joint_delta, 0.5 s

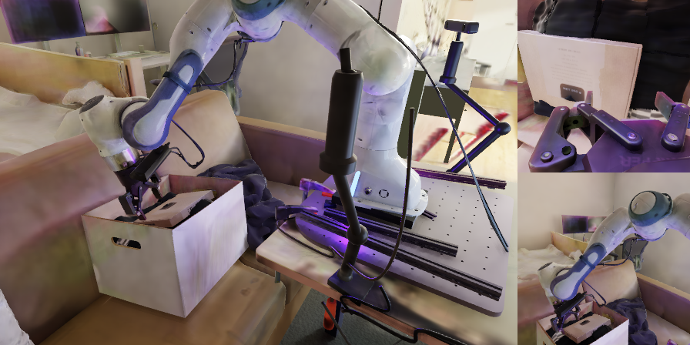R joints 7 58 32 -92 -42 123 42, 516 317 263, -13 -24 -96, -32 93 -19, 88. Camera -207 801 817, 51 -72 -47, -82 -57 0

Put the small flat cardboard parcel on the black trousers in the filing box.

R448334548405574420453500
